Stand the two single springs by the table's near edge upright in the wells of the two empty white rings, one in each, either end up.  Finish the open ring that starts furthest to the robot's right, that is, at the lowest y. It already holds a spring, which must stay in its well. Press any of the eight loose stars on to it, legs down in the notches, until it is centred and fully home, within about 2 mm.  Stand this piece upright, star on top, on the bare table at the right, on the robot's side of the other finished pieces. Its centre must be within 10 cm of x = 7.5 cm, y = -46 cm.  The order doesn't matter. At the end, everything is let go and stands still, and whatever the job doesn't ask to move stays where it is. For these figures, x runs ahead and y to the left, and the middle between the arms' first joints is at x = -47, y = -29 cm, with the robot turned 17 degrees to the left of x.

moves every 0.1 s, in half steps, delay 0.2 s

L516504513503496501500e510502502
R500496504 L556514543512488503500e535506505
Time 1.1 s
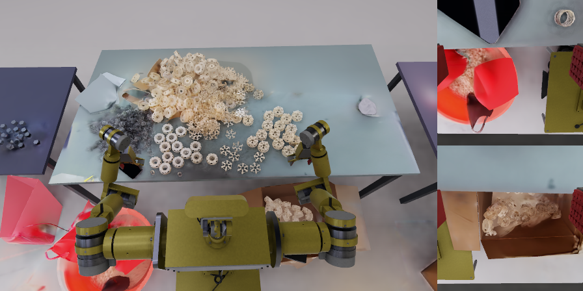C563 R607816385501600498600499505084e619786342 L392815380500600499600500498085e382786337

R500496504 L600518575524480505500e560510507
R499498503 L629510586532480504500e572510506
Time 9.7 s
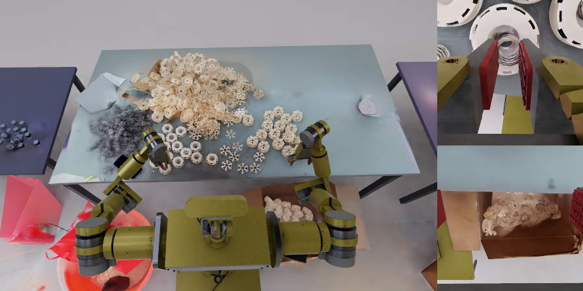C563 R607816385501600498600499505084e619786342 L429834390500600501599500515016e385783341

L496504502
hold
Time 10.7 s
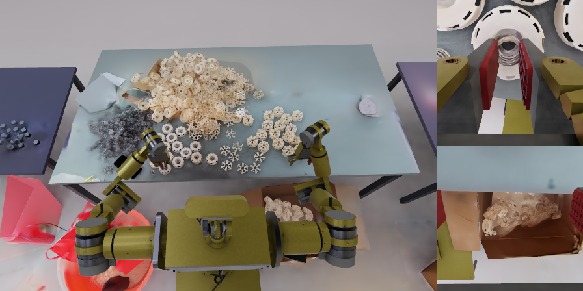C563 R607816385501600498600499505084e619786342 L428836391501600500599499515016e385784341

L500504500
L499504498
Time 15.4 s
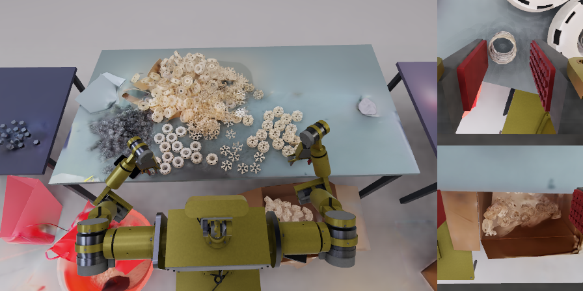C563 R607816385501600498600499505084e619786342 L413839384500600501596499528024e374789331

hold
hold
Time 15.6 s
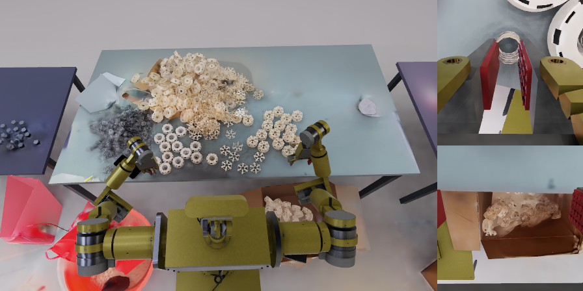C563 R607816385501600498600499505084e619786342 L413839384500600501596499528015e374789331

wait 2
L500488500
L500476500
L500462500
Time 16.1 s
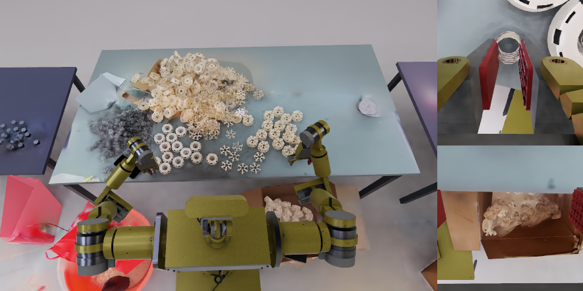C563 R607816385501600498600499505084e619786342 L412839384500600501596500528016e374789331

L500450500
L502470504
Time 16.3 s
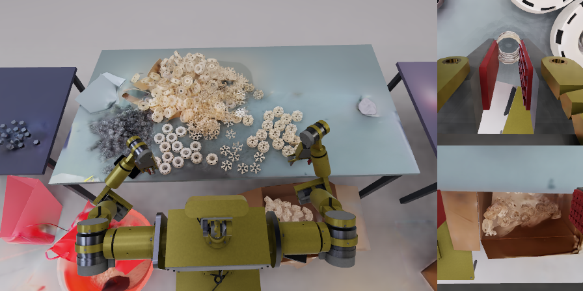C563 R607816385501600498600499505084e619786342 L411836383499600501596500528016e374788332

L502494504
hold
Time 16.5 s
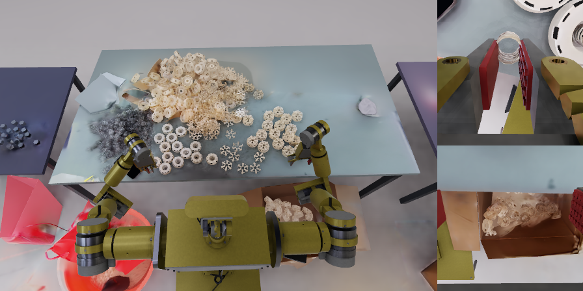C563 R607816385501600498600499505084e619786342 L411831384499600501596500529016e374787334

hold
L503498518e506490513
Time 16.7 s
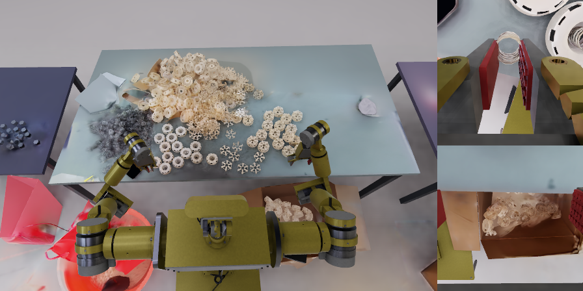C563 R607816385501600498600499505084e619786342 L411831384499600502596500529016e375786335

L507496562e514468538
L507492591e519450553
L504490575e516458543
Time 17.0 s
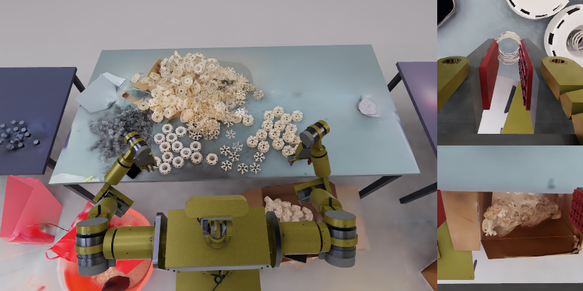C563 R607816385501600498600499505084e619786342 L411831387499600501596501529016e375785336

L500494530e509480520
L498498505
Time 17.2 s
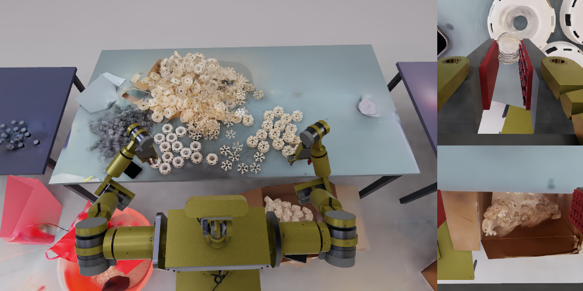C563 R607816385501600498600499505084e619786342 L412830397499600501596501529016e377780341

L500500500
hold
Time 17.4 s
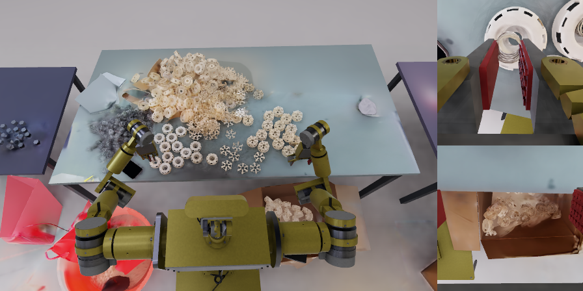C563 R607816385501600498600499505084e619786342 L412830399499600502596501529016e378778343

hold
L503506501e500498500
L508518499e497500499
L509522496e497502497
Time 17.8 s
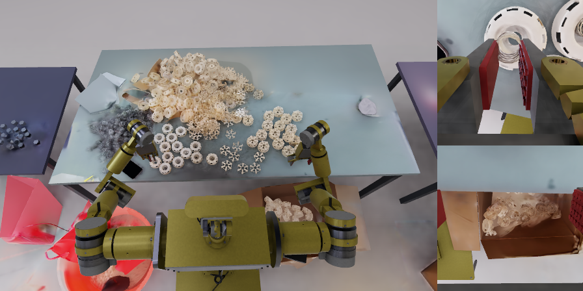C563 R607816385501600498600499505084e619786342 L412830399499600502596500529016e378778343

L503512497e500500500
hold
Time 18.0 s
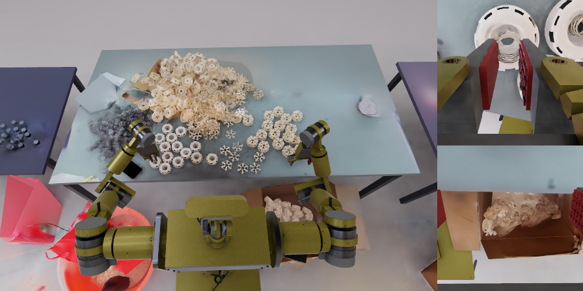C563 R607816385501600498600499505084e619786342 L414832399500600502596499528016e378779343

hold
hold
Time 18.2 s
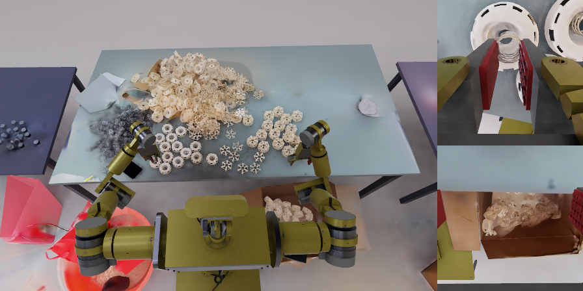C563 R607816385501600498600499505084e619786342 L415832399500600502596500528016e377779342

hold
L498502501
L494506501498500501500
L496512500
L498516501
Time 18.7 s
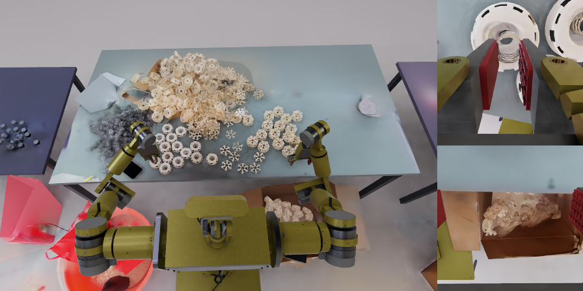C563 R607816385501600498600499505084e619786342 L414833399500600501596500528016e377779342

L497520499
L499522498
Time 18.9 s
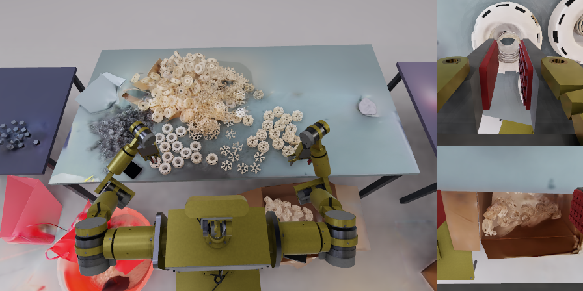C563 R607816385501600498600499505084e619786342 L414834399500600501596500529016e377779342

L500514500
L500508500
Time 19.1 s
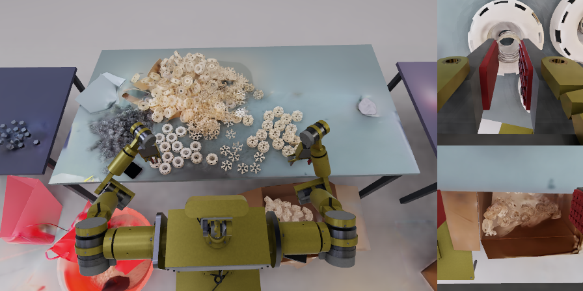C563 R607816385501600498600499505084e619786342 L414836399500600501596500528016e377780341

L500504500500500500526
L500502500500500500526
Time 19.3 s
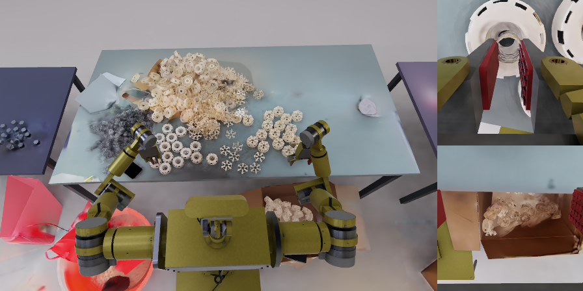C563 R607816385501600498600499505084e619786342 L414838399500600501596500528016e377780341

L500500500500500500518
hold
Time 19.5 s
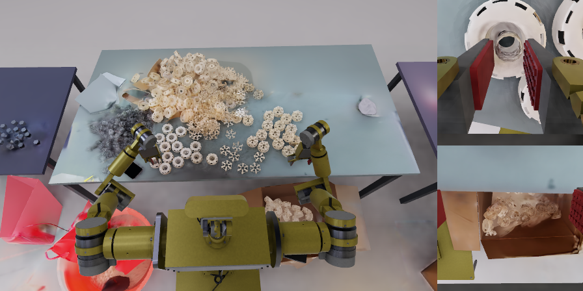C563 R607816385501600498600499505084e619786342 L415838399500600501596500528031e377781341

hold
hold
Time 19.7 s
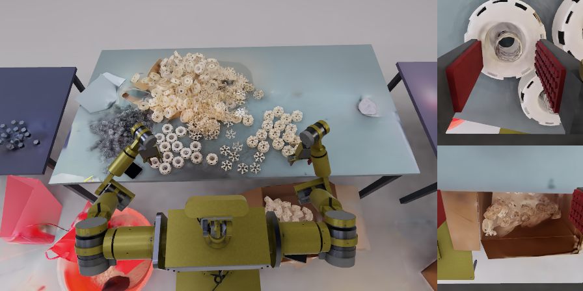C563 R607816385501600498600499505084e619786342 L415838399500600501596500528041e377781341

hold
L500488500
L498476501
L499452503
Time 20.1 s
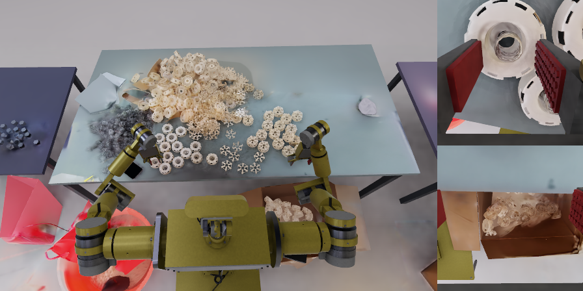C563 R607816385501600498600499505084e619786342 L414838399500600500596500528041e377780341

L501430502
L502454504
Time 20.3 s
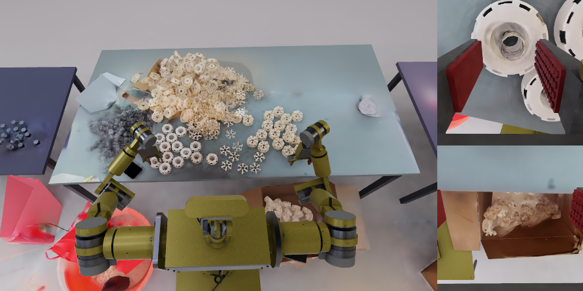C563 R607816385501600498600499505084e619786342 L413835399499600500596501528041e377779342

L502490504
hold
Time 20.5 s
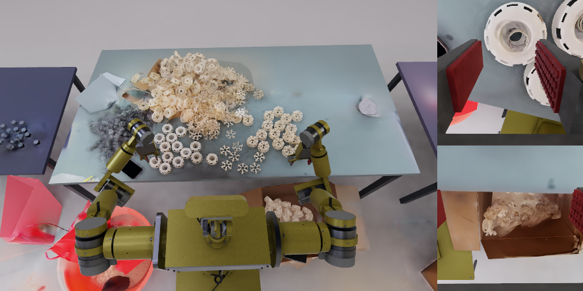C563 R607816385501600498600499505084e619786342 L412828399499600501596501529041e377777344

hold
R502496506501508502500e496498502
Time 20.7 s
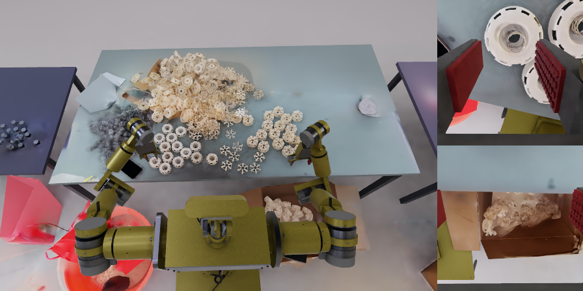C563 R607816385501600498600499505084e619786342 L413827399499600501596501529041e377776345

R510490518504530505500e488496507
R517482530504556509500e477492512
R521478532502576514500e467486519
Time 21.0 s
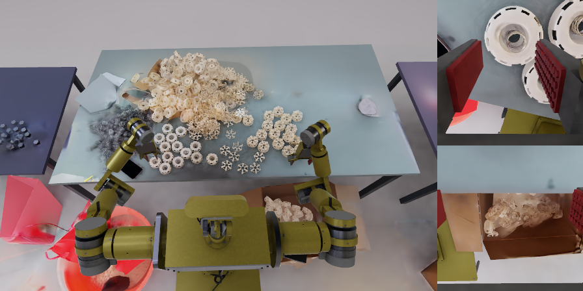C563 R608815386500600499600499498084e619785342 L413827399499600501596501529041e377776345

R520478531500590520500e459484520
R517484523494598522500e452482521
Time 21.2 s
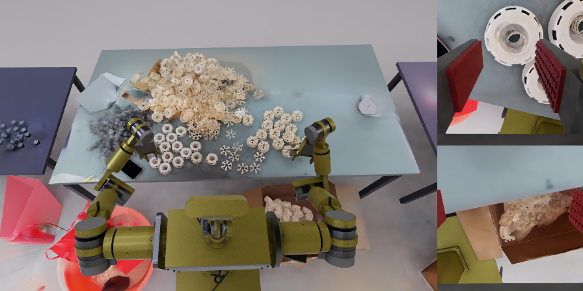C563 R610813390496600501596504473084e616784344 L413827399499600501596501529041e377776345

R509494511487598525500e448478520
R497502499483592527500e447478519
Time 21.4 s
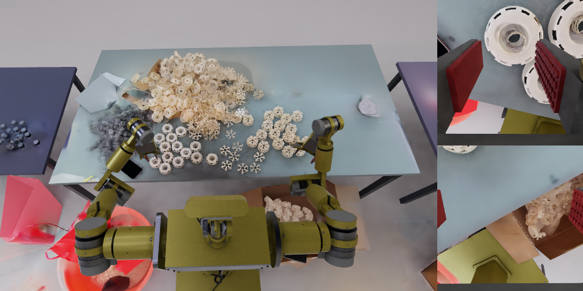C563 R613811393490599502579510440084e611782346 L413827399499600501596501529041e377776345

R485506491478580525500e451478517
R477508486475566524500e456478515
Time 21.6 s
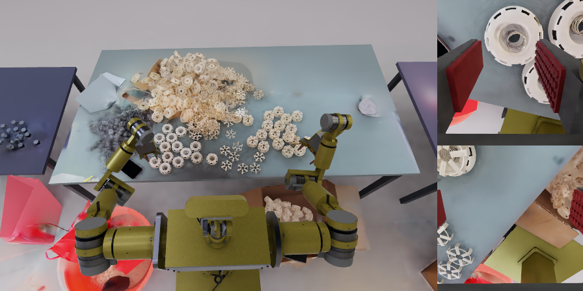C563 R614811393481598502550512414084e606780348 L413827399499600501596501529041e377776345

R475508487479548518500e465482511
R483506492489526509500e478490505
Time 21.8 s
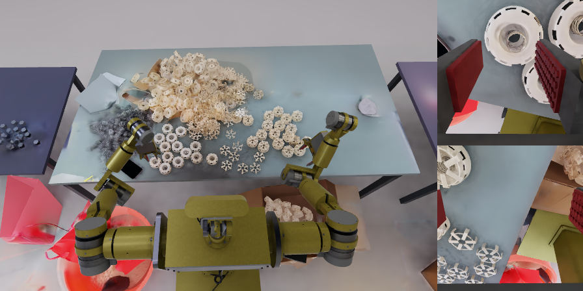C563 R612812392473596500522506403084e601778350 L413827399499600501596501529041e377776345

R493500499497508503500e492496501
hold
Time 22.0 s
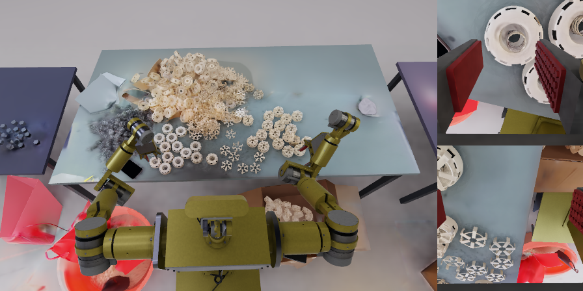C563 R610813391468595499506501400084e598776351 L413827399499600501596501529041e377776345

hold
hold
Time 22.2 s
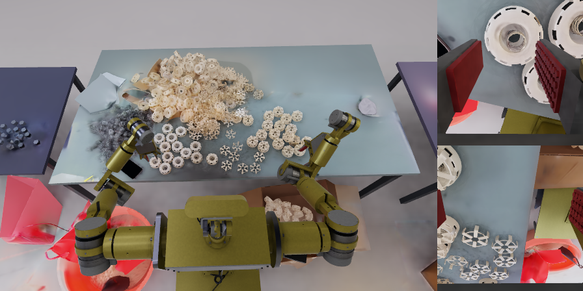C563 R609813391467594499504500400084e597776351 L413827399499600501596501529041e377776345

hold
R499502503e500502500
R498508510500504496500e500508496
R492512523503506492500e500514491
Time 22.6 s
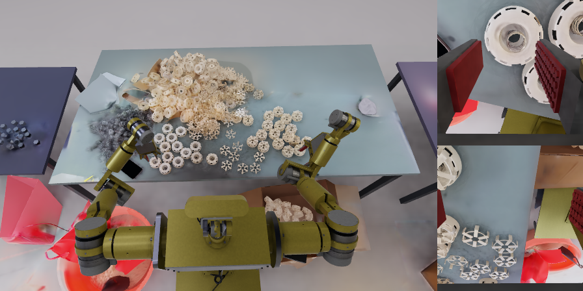C563 R609813391467594498504500400084e597776351 L413827399499600501596501529041e377776345

R485518531504506489500e501520487
R475522537504508489500e503526481
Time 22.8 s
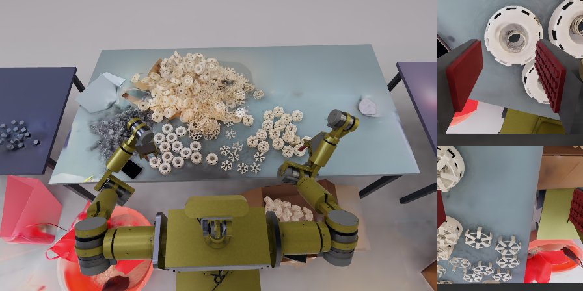C563 R609813392469595500502500400084e597777351 L413827399499600501596501529041e377776345

R458526540507508491500e502530480
R441530539508506492500e500532474
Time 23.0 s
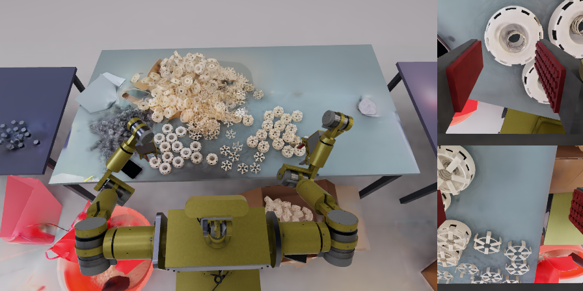C563 R606815397473596502499502400084e597779349 L413827399499600501596501529041e377776345

R421532534507506495500e500534474
R403536522506504499500e498534470
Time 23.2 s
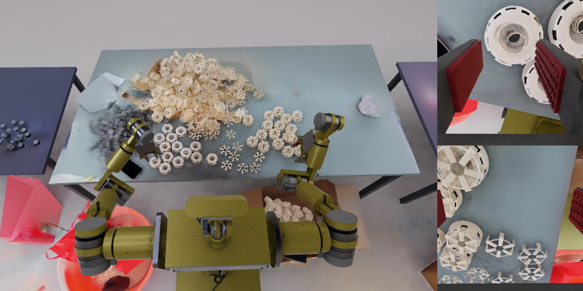C563 R601818401476597506495505400084e597782346 L413827399499600501596501529041e377776345

R384538509504502505500e497534468
R371538495501500508500e495532469
